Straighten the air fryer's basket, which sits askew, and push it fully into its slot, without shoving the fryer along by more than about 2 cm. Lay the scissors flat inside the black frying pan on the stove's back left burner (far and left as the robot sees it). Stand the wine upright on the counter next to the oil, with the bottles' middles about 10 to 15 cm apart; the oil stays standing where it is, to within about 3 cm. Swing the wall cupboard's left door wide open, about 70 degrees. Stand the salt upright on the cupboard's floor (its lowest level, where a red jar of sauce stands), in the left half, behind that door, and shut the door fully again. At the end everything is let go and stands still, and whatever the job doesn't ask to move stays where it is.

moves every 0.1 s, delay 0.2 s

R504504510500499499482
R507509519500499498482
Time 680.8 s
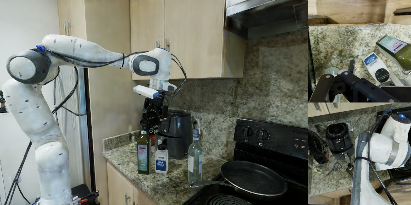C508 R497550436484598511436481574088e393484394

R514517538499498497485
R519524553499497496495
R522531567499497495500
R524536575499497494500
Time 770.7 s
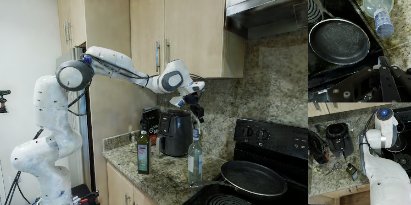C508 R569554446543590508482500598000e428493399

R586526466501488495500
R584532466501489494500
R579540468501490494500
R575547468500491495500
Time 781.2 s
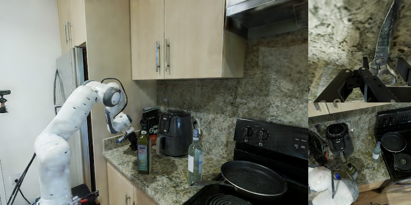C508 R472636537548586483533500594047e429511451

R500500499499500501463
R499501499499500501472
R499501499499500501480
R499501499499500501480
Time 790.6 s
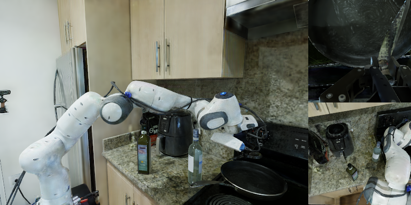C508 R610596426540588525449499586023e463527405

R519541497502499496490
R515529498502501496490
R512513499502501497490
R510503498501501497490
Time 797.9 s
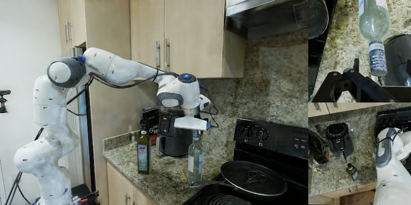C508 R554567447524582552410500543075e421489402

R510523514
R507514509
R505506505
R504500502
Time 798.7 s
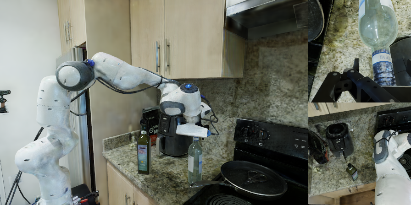C508 R556575451524582552410499543075e426491403

hold
hold
hold
R500501498
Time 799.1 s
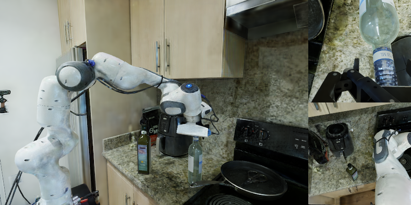C508 R557575452524582552410499543075e427492402

hold
hold
hold
hold
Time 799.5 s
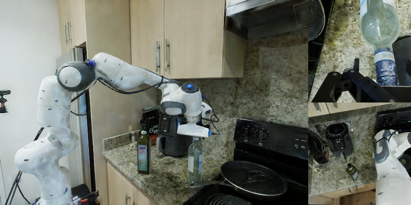C508 R557575451524582552410499543075e427492402

R499500500500500500460
R499500500500500500460
R499500500500500500460
R499500500500500500460
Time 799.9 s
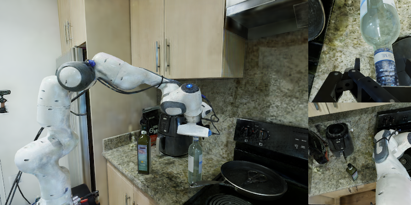C508 R557575451524582552409499542063e427492402

R499500500500500500460
R499500500500500500460
R499500500500500500466
R499500500500500500471
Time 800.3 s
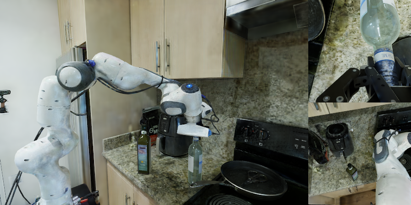C508 R557575452524582552409499542030e427492402

R499500500500500500471
R499500500500500500471
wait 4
R498488500
R497477500
R487468502
R478458505
R460456509
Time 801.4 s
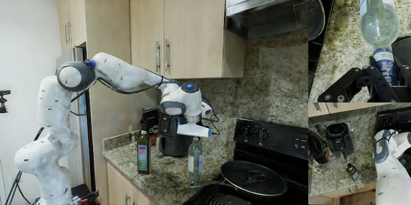C508 R557575452523582552409499542029e425491403

R445458512
R425466517
R412472520501503500490
R410478520501504500490
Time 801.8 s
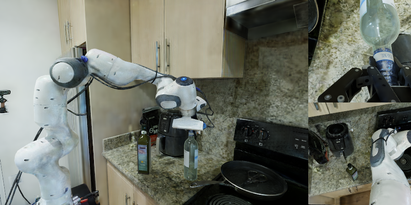C508 R546567455523583552408500540029e415488405

R412481517501504499490
R425488512501504499490
R438494508502504499490
R457501505502504498490
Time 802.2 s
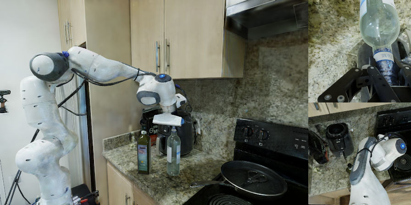C508 R523566462521583551408499540029e396485409

R473505503503504498490
R488499502503504497490
R498492502503503496490
R503486502503502496490
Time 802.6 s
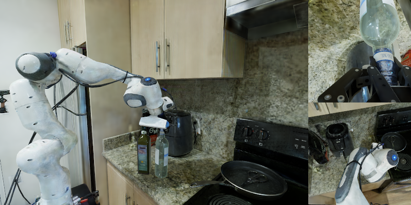C508 R511572463520584550409497541029e385485411

R505482504503502495490
R505481504503502495490
R505481504503502495490
R503483504503501496490
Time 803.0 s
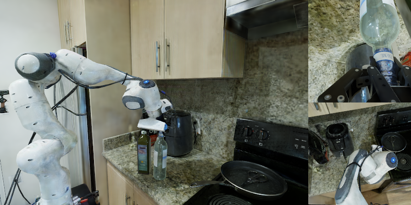C508 R511572462521584550409498542029e383485411

R501487503
R501493501
R501498499
R501502499
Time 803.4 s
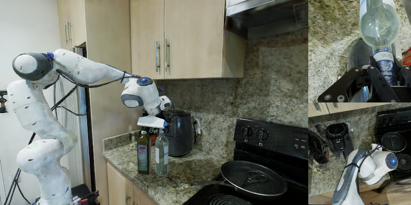C508 R511567463525582552410500543029e381485411

R500503499
R500503500
R500502501
R501502501
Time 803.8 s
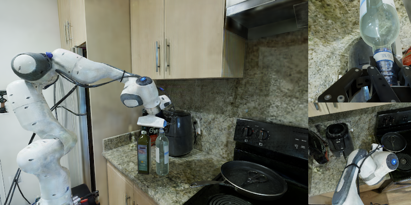C508 R511568463525582552410500543029e381485411

hold
hold
hold
hold
hold
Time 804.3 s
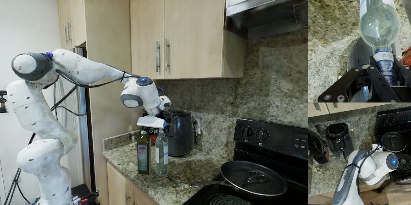C508 R511568463524582552410500543029e381485410

R501498501
R501498501
R501504501
R500509500
R500514500
R500519499
R499521498
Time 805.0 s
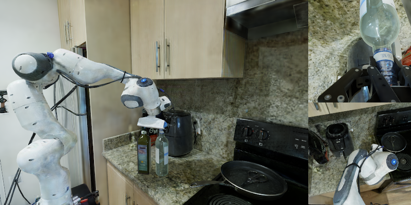C508 R511569463524581553409499542029e382485410

R499520498
R498515498
R498509498
R498505498
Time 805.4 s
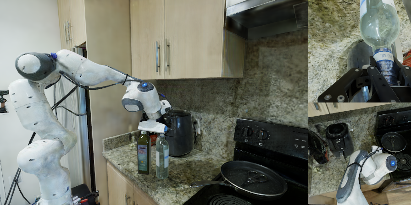C508 R512575463524581553409499542029e385485410

R498503498
R497503498499501500540
R497502498499501500540
R497502498499501500540
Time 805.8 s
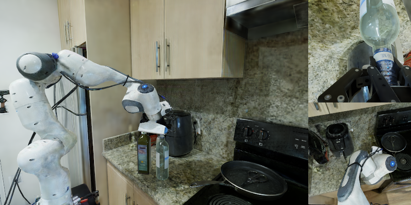C508 R512575463524581553409499542029e385485410

R496504498499500501533
R493495492499500502524
R490486487499500502515
R487464482499500502506
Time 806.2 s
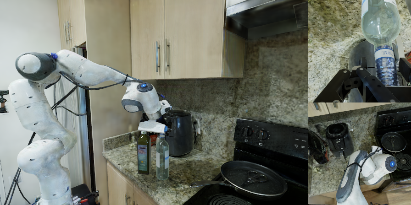C508 R512573463526581553410501543064e383485410

R484446479498499503500
R485436483498499503500
R487435486498500503500
R490449490498500504518
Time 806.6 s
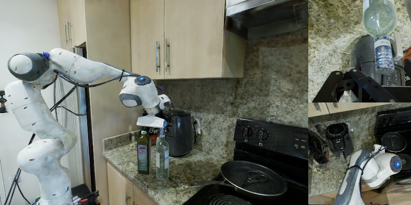C508 R511560459527580553410502543070e377486409

R493464492497500504518
R496483493497500505515
R498496493497500505506
R499504493497500506500
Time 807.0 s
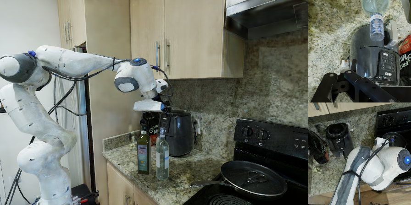C508 R508544458528579554410503543088e371487409

R499506493497501506500
R499506494497501505500
R499506494497500505500
R500504496497500504500
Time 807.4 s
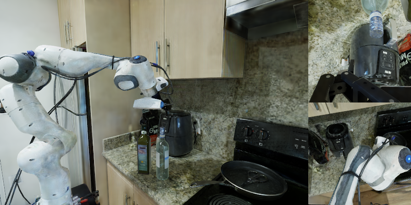C508 R508544458527580554410502543087e371487409

R502503498498500503500
R502502500
R502501502
hold
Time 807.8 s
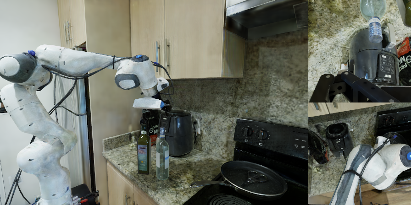C508 R508545456524582552410500543087e372487409

hold
hold
hold
hold
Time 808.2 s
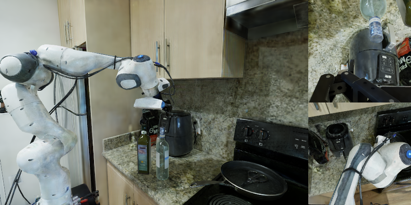C508 R508545457524582552410499543087e373486409

hold
hold
hold
hold
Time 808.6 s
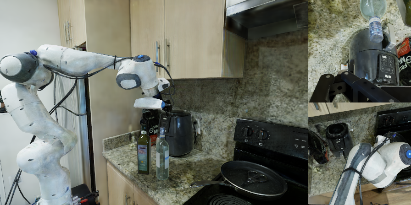C508 R508545457524582552410499543087e373486409

hold
hold
hold
hold
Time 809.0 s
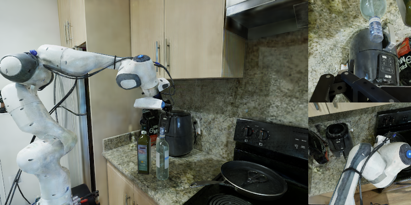C508 R508545457524582552410499543087e373486409

hold
hold
